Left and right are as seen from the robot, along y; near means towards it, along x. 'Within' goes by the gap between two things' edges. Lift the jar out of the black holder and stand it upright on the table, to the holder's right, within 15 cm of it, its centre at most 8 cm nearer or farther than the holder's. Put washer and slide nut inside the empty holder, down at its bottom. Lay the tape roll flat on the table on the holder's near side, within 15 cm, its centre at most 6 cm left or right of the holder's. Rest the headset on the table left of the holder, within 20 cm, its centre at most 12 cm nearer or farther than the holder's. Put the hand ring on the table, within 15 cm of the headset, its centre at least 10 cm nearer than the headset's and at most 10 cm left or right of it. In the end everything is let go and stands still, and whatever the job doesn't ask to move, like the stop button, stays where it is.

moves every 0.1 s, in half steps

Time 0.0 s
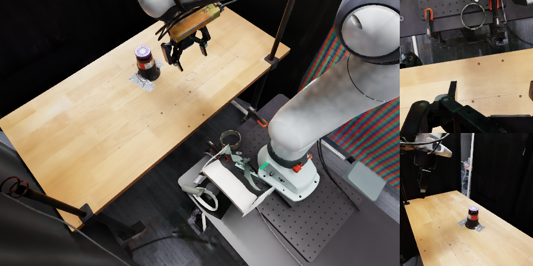C563 R494656389526595485420513442088e566554329

R513520494498500500460
R528540489494498499460
R543562481492498499460
R551578478490498501460
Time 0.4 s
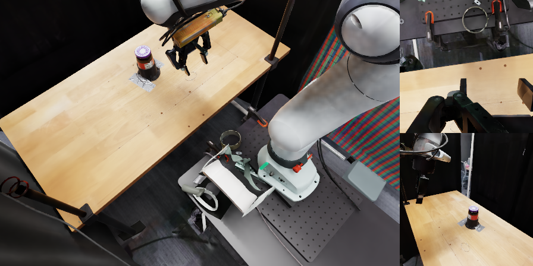C563 R497661387527595483420513441061e566554329

R555584477488498502464
R542560483492498503474
R542560483492498503483
R543562481492498503492
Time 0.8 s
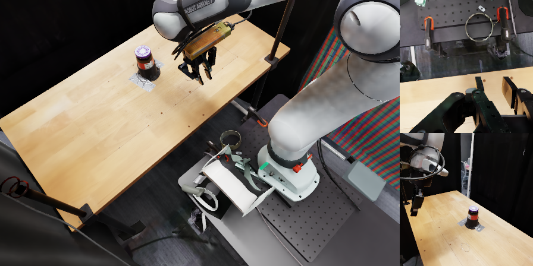C563 R504671384529594479421511439030e566554330

R551572478490498503500
R545562482492500503500
R545564482490500503500
R547566480489500505500
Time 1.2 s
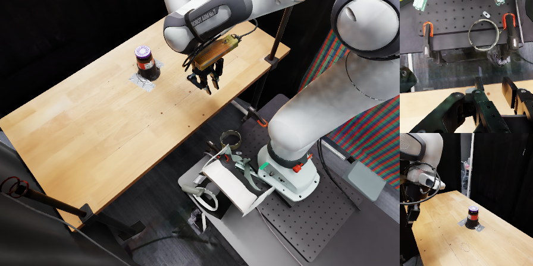C563 R510681381529592476422508438030e566554331

R551574478489500505500
R543562481490500503500
R545564480490500503500
R545568478490498503500
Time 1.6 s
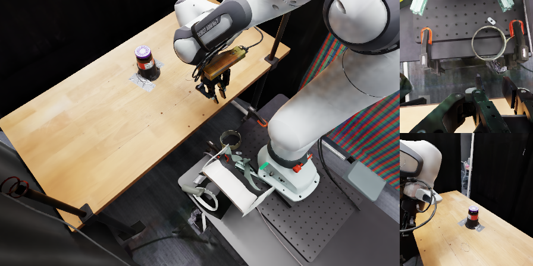C563 R517691378530591471422506437030e564554334

R549576476488498502500
R541562479490500503500
R541564477490500503500
R542568475492500503500
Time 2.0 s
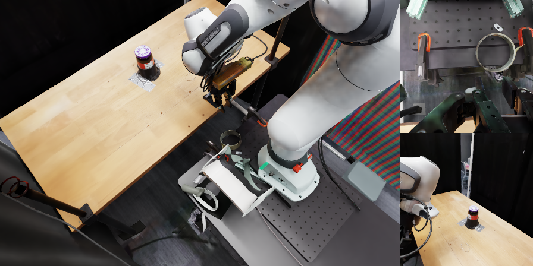C563 R523700375530590467423503436030e561555339

R539562477492500503500
R540562473494500503500
R536556474
R531550478
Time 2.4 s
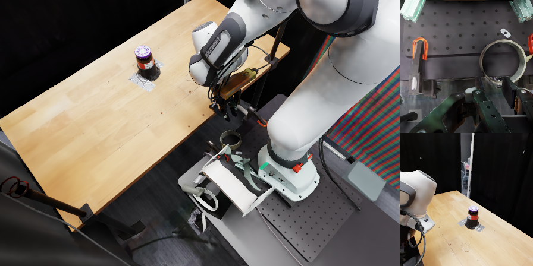C563 R528709371531589465424501435030e558556343

R527538481
R522532485
R520526488
R517522490
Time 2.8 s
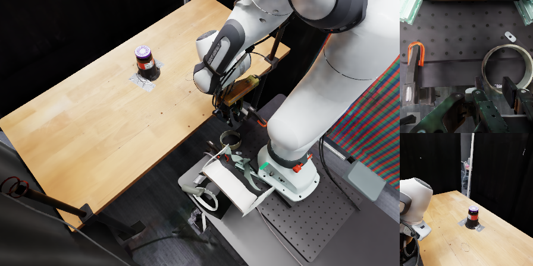C563 R531714368531589465424501435030e555556346

R515520490
R515518492
R515518492
R515518492
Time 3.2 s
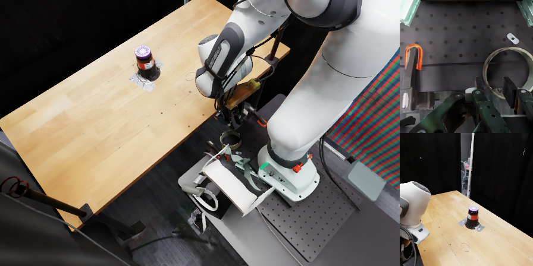C563 R533717367531589465424501435030e554557348

R513514492
R511510495
R508506499
R506502501
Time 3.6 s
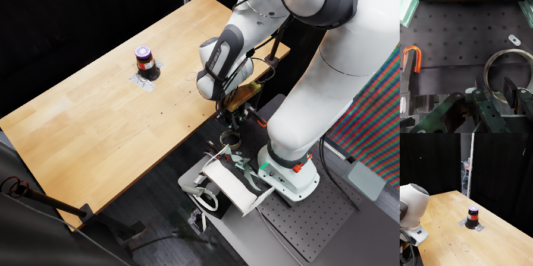C563 R533718366531589465424501435030e553557349

R506502501
R506502501
R506500501
R504500499
